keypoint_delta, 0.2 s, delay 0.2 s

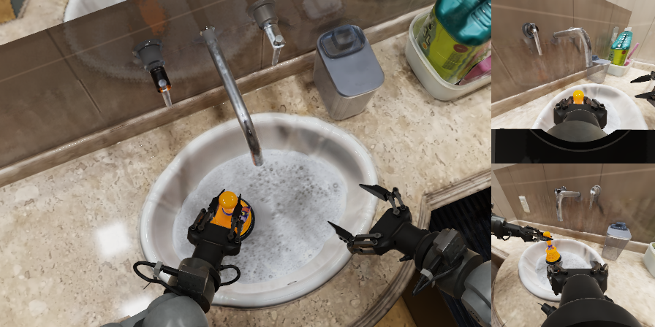R 179 1055 237, -62 55 55, 66 0 75, 89. L -27 1060 253, 26 47 84, 96 -1 -29, 31. Camera 1178, 0 96 29, 100 0 0

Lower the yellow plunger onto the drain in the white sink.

R473525501495497482482497493 L521534512490501499551500486
